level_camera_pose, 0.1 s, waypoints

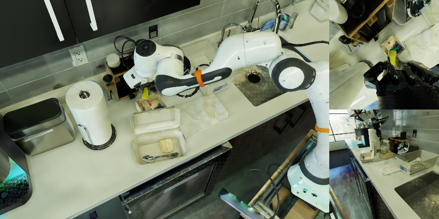R -80 941 779, -6 97 24, 98 11 -18, 27. Camera 1164, 0 81 59, 100 0 0
R480735445494597524598511482027

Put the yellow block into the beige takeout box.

R481726436496597525598509481000
